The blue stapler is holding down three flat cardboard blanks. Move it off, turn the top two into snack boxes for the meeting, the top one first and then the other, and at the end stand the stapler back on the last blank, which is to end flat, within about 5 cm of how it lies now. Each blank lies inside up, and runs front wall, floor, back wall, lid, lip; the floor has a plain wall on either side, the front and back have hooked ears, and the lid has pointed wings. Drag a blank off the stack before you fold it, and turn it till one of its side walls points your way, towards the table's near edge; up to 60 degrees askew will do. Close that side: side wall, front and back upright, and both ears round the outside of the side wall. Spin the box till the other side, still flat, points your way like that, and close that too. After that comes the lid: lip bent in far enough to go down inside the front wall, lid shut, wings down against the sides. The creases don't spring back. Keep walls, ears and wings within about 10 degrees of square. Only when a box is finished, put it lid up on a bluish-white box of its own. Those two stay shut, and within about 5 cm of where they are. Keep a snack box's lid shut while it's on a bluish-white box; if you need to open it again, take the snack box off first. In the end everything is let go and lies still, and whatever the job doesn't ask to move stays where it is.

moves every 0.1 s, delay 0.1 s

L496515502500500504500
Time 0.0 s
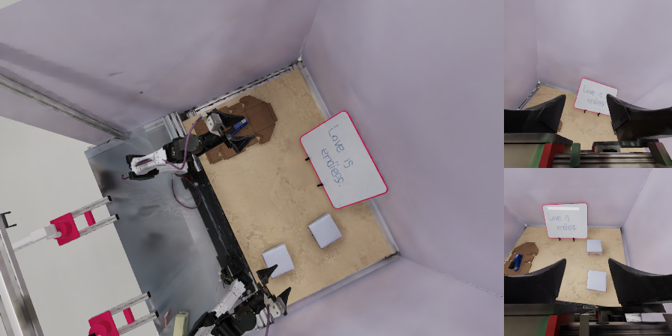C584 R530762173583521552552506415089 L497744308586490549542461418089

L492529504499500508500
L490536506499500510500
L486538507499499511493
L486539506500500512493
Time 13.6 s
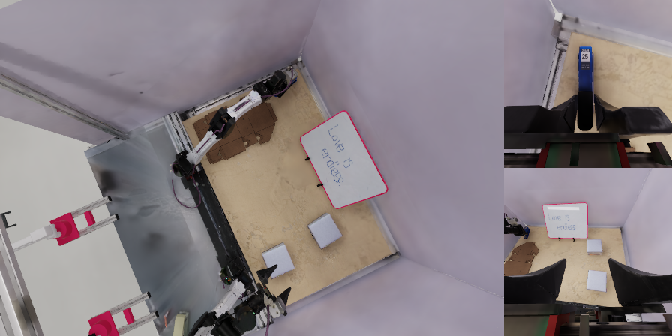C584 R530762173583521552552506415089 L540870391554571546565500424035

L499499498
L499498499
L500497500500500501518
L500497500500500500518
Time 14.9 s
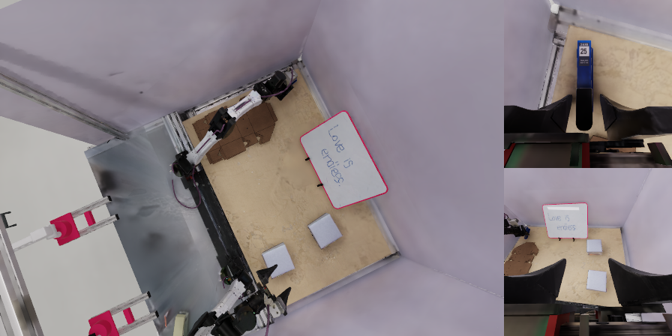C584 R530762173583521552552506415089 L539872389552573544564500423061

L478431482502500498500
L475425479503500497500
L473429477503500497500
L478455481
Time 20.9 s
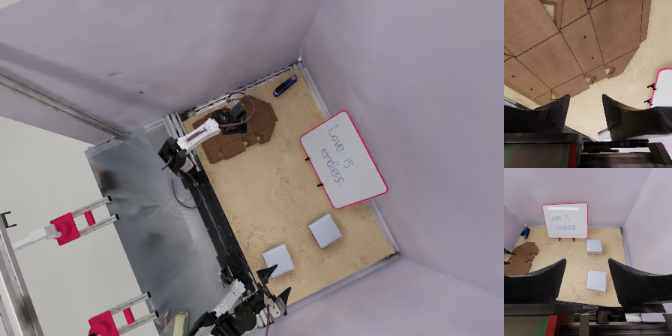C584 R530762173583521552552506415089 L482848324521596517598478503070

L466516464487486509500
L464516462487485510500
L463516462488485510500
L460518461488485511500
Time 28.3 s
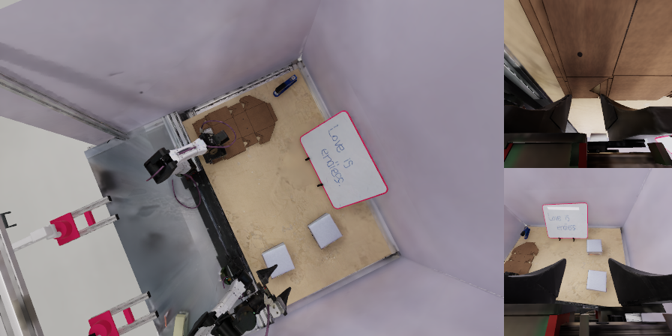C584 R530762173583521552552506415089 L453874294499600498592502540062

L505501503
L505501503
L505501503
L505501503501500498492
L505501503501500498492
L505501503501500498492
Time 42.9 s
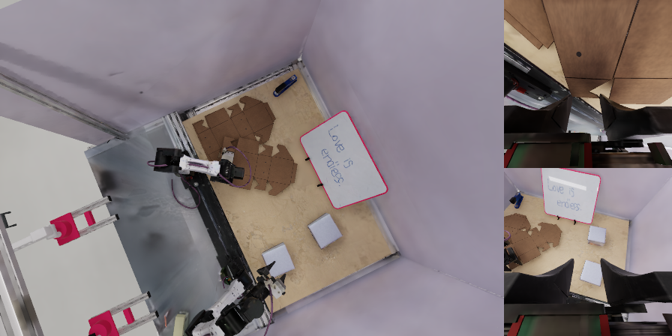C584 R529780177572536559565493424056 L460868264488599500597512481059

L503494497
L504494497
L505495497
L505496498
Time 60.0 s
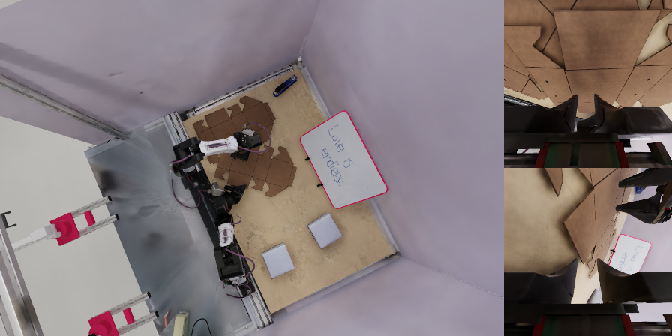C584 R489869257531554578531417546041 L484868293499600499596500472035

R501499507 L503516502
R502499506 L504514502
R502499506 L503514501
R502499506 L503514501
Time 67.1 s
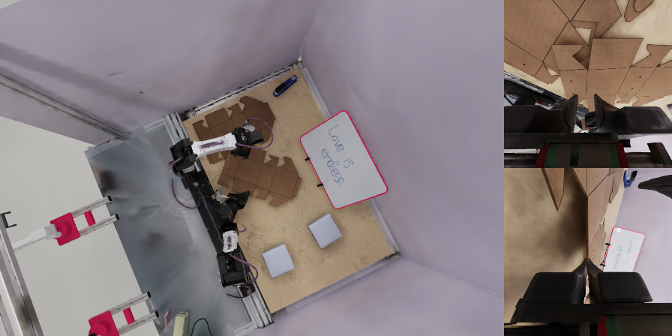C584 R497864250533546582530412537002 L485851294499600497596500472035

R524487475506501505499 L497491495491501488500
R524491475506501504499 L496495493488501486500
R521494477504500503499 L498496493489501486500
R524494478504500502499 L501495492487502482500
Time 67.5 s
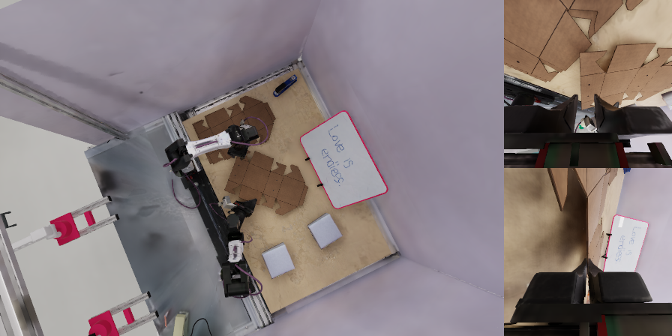C584 R504862241535545582534412534002 L482850293505599489596493472035

R524493479505500501499 L505494490485503478500
R525493479504500501499 L504496488483504475500
R523493481504499500499 L505495488482504473500
R514492491504498500499 L509494487482505471500
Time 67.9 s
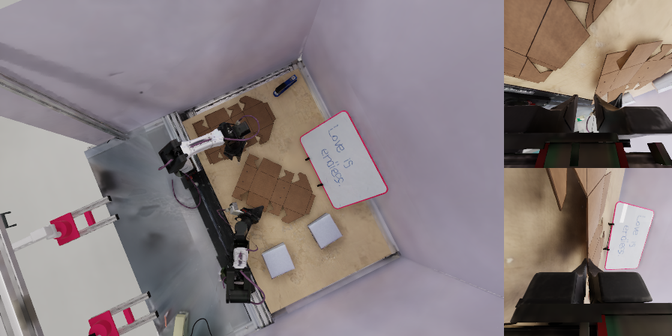C584 R513863233537545581536412532002 L480851291517595476594477475035

R507493497504497500499 L511493487482505470500
R500494501503497501499 L513492487483506469500
R499494502503497501499 L514492487483506468500
R500494501503498501499 L519497488486505467500
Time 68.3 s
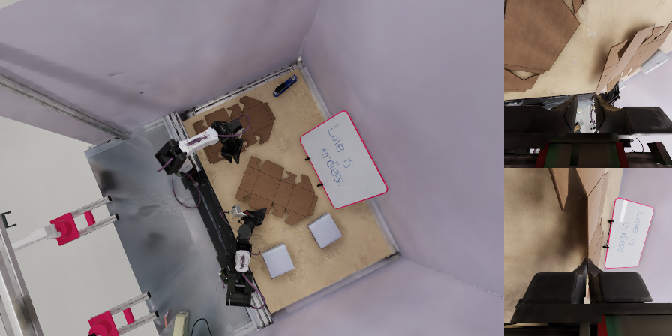C584 R517862230537544582536412531002 L479853287537582457586452482035

R500496500 L522501490488505468500
R501496500 L522502493491504472500
R500497500 L522502497494503476500
R500497501 L520502500496502479500
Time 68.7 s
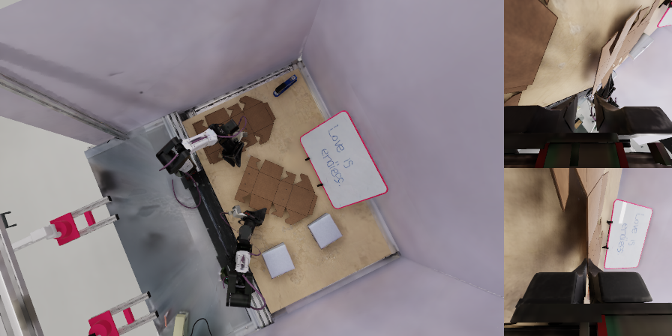C584 R517861230535543583536412530002 L482856283551567446573433487035

R500498501 L517501501497502482500
L515501501496502484500
L513500500496501486500
L512500499497501487500
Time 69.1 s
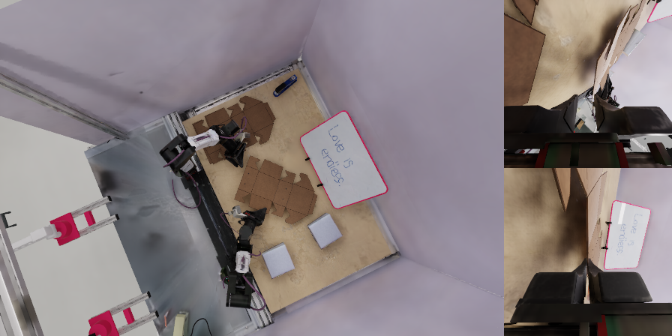C584 R517861230535542584536412529002 L486859283558559444565425488035

L511499499497501487500
L510498500497501489500
L508496500497500491500
L506494499497500493500
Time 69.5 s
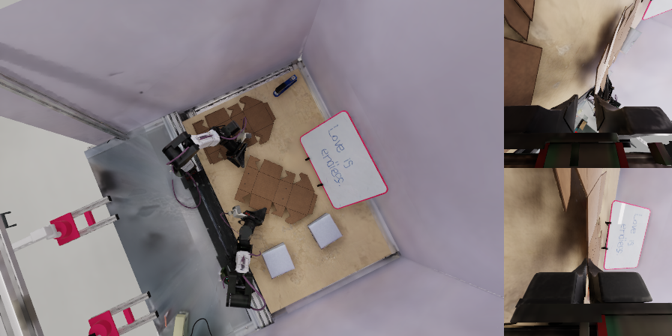C584 R517860230535542584536411529002 L487861283561555443560421487035

L505493499497500494500
L504492499497500495500
L503493498496500495500
L502494498497500496500
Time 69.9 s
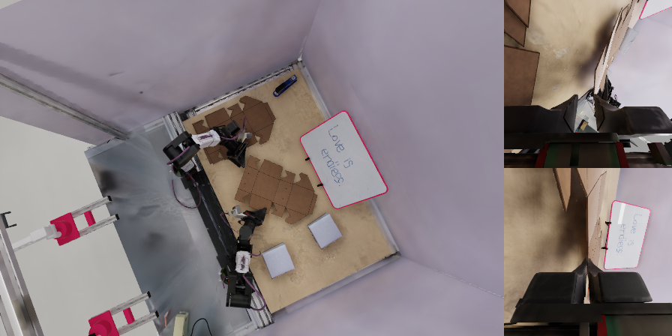C584 R517860230535542584536411529002 L488861283563553443557419487035

L502496499498500498500
L501497500
L501498501
hold
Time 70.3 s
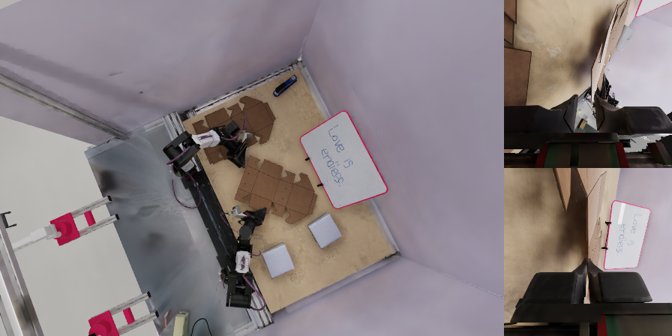C584 R517860230535542584536411529002 L489860282564550442555417490035

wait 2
L506496500503499499500
L511493499505498498500
L518495496505498498500
L523499494505499498500
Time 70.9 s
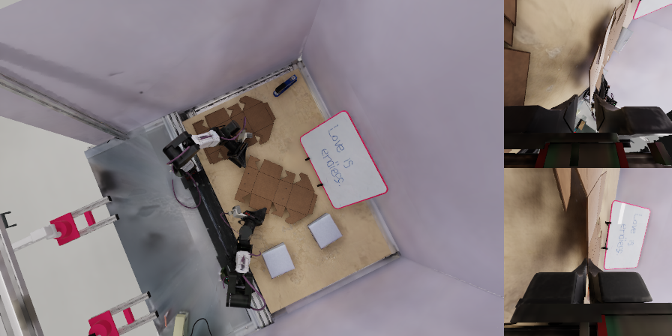C584 R517860230535542584536411529002 L490859282566549443554417491035

L524506491504499499495
L524511493504498500495
L518512497504498501495
L512511499504498502500
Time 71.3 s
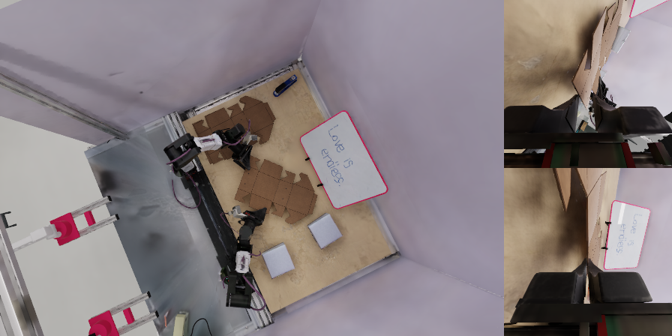C584 R517860230535542584536411529002 L496859279566548442552415489031

L508506502503498501489
L507503502504498501490
L508499501503499501482
L509496501504499501488
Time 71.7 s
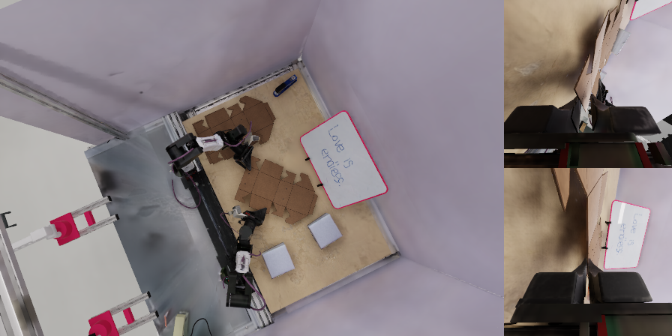C584 R517860230535542584536411529002 L497859279566549443553416490020

R500500500500500500514 L509495502504499500483
R499500500500500500506 L509494502504499500491
R499500500500500500520 L507495502504499500495
R499500500500500500512 L506496501504500500500
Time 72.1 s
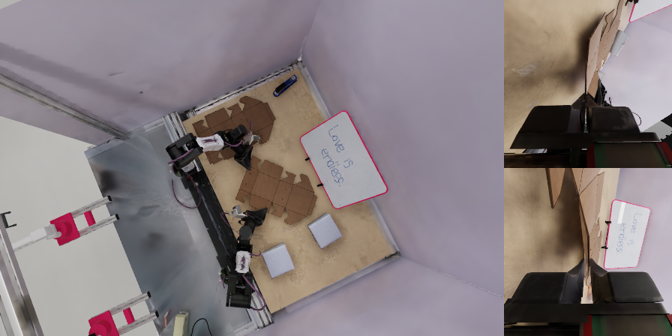C584 R517860230535542584536411529010 L498859279566549443554416491002

R499500500500500500513 L506496501504500500500
L506496501504500500500
L506497501505500499498
L505497501505500499498
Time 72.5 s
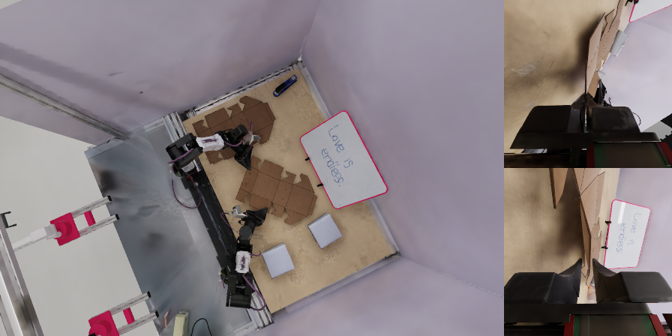C584 R517860230535542584536411529022 L498858279566549443554416491002

L505497501504499499498
R500499498500500500513 L503497502503499499498
R499499497500500500513 L502498502
R494492484500499500512 L502499501
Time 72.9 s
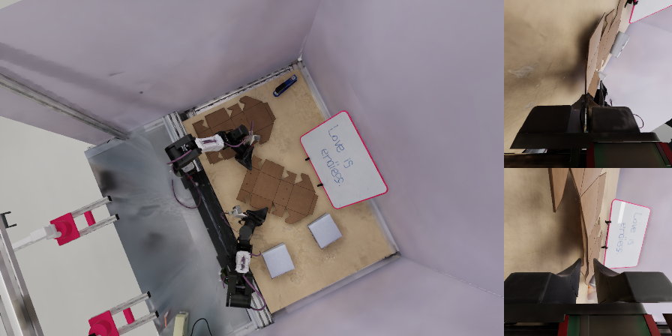C584 R517860230536542584536411529026 L499858279566551445554417488002

R488486473500498500500 L501500500
R488486471
R486490473499497501500
R488501473495497502500
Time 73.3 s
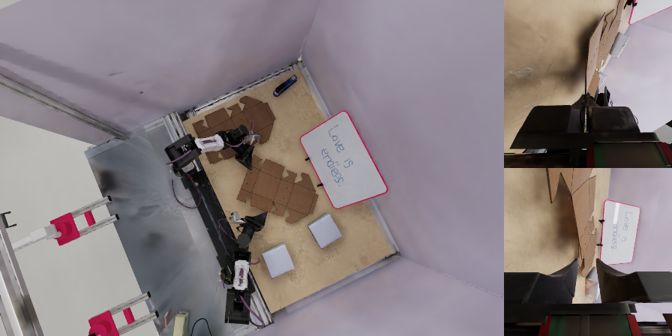C584 R515854225535537586535409524037 L500858280567551446554417487002

R489512476492498504500 L500507499501501501498
R492514483492499506500 L501514498503502501498
R494518491492501509492 L501523497505502503498
R495521493491502511492 L501531497507503504498
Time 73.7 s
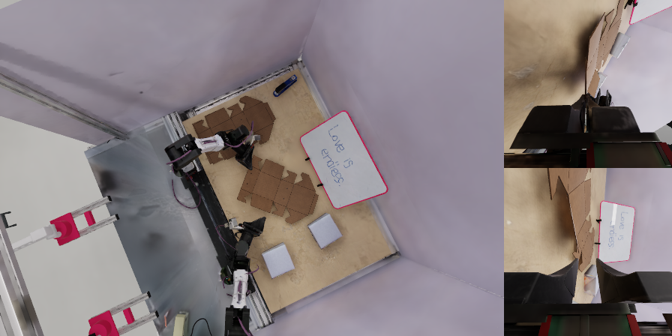C584 R513850219533536587535409523037 L500858279566552446554417487002

R495516495493503513488 L499532498507503504498
R495510498495504514494 L499528500506502503498
R495505501497505515491 L498519501505502502498
R495505502497506517494 L498514501504501501498
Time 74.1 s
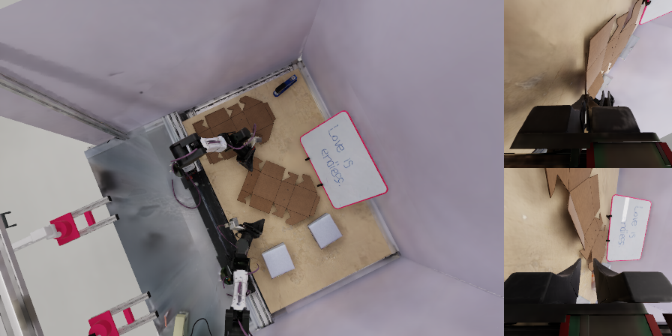C584 R513854217533544584544415527024 L501864278563556447556419482002

R495508501496507518491 L497509501502501502498
R495508501496507518494 L497506501501501504498
R496509500495508518491 L497501502500501506498
R496511499495508518494 L497496501499501508498
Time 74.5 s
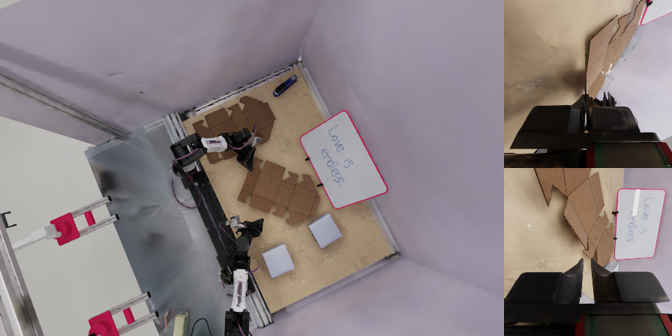C584 R512855217532549581556421525014 L501865278563557447557420481002

R496511499495506515500 L496498500499502507498
R496510499495505513500 L494497498499502508498
R496508499496504512500 L493497498498502507498
R496506500496504511500 L493495498498502507498
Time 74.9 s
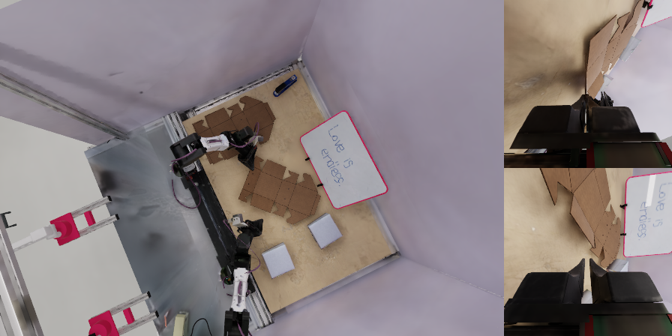C584 R512856217532555577566429523010 L502862279560559447561423482002

R497505501497503510500 L493496498499502506498
R496505501497503510490 L493495498499502506498
R497506501497503510490 L493495498499502506498
R496505501497503510500 L493494499499502506498
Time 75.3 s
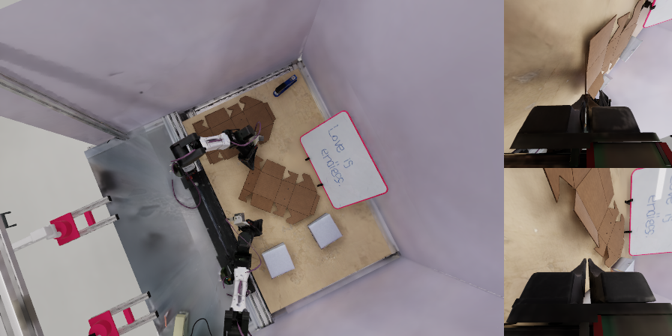C584 R511857216531558575572434522002 L502860280557561445564425484002

R497504501498502508500 L493496498499502505498
R496503501498501506500 L493498498500502504498
R497503501498500505500 L493500497500502502498
R497502501498500504500 L494501497
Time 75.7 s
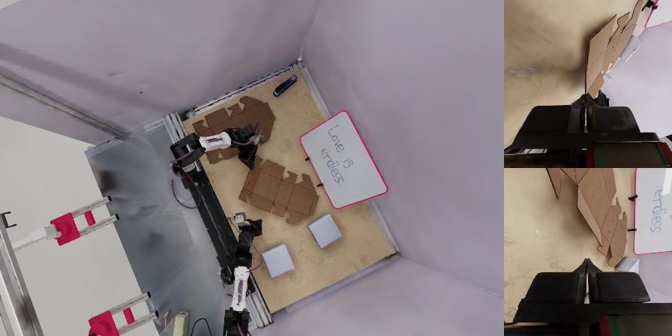C584 R511858216530560574575437521000 L502859280555563444567427484002

R497501502498500504500 L495501498
R498501502499500503500 L495501498
R498501501 L495501499
R499502499 L496501499
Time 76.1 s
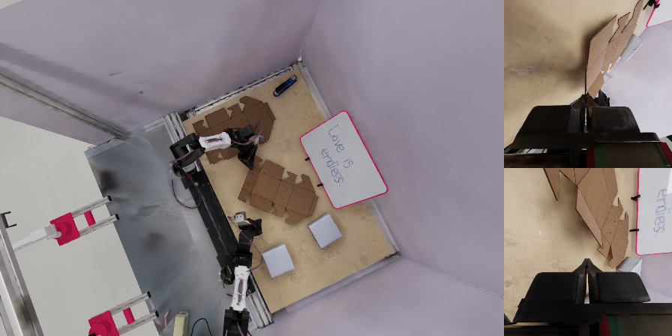C584 R511858217528562574577439521000 L501859279554563444567428484002

L498501499
hold
hold
hold
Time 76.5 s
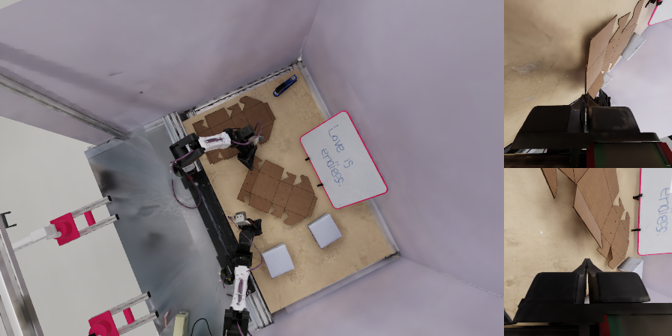C584 R510858217528562573577440522000 L500859279553563444567428483002

hold
R502501501499496493500
R503503502498492487500
R504505503497488481500
R506506503496486477500
R506506504497485476500
R506503507498485476500
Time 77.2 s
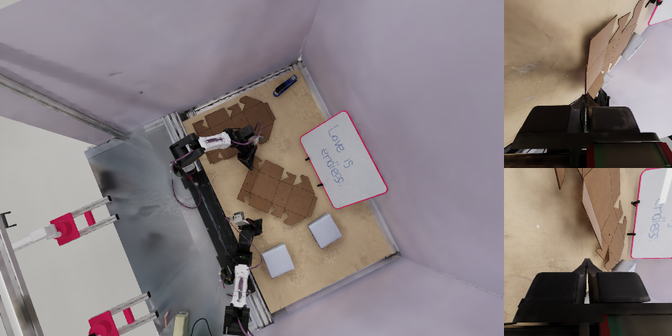C584 R512861217529562573567432531000 L500859279553563444567428483002

R506502510500489481500
R505501512501492486500
R506498517502495491500
R507497519503497494500
